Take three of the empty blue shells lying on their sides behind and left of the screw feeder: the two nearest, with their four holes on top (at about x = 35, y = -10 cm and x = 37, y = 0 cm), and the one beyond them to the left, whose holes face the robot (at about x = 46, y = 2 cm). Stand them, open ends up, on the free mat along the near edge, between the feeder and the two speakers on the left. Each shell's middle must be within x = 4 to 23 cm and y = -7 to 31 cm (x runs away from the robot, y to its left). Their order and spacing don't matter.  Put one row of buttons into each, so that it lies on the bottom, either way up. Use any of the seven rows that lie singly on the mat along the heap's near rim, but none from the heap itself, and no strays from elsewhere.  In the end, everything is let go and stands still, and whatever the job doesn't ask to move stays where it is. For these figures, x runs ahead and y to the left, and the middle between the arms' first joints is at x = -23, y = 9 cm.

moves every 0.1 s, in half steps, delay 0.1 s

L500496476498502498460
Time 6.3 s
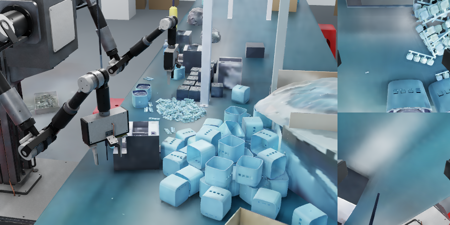C524 R449693584501600503418503442082e391682606 L502694785497600502480501402081e439676803

R496506503 L498488447497504494460
R496506503 L498482415494508491468
R496504503 L498478391492510489480
L497476374490512488493
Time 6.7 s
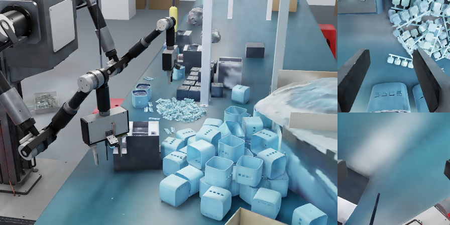C524 R449693584502600503418503442082e391682606 L502693773501600499477499403031e439676797

L494474369489512486500
L496478367489514484500
L500480366487516482500
L502486367484518479500
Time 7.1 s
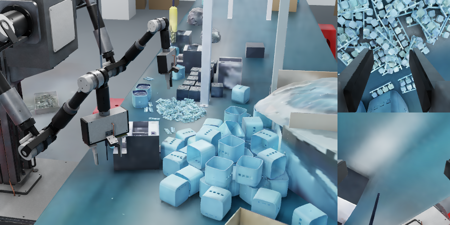C524 R449693584501600503418503442082e391682606 L502689746512599491468495405028e437677785

L503488365481522475500
L504494367481524473500e491508506
L506498369478526471500e494510521
L509506374477528466500
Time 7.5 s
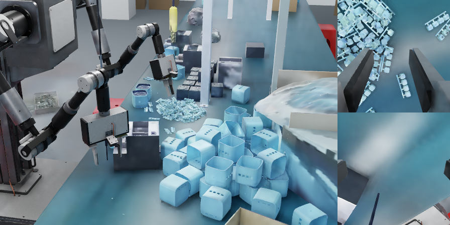C524 R449693584501600503418503442082e391682606 L503688717527592473452489413028e434678782

L511508372475530464500
L509512372475532464500
L511512374475532462500e488510535
L510514380475532464500e498506533
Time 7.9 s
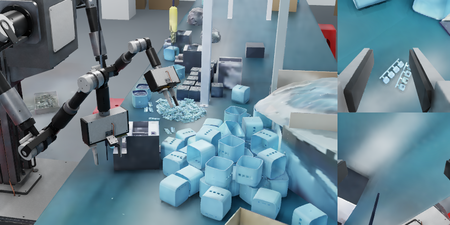C524 R449693584501600503418503442082e391682606 L507690690542575449432489428028e429682786

L512514388477530466500
L511510406481524473500
L508508421484520479500
L506502442487514484500
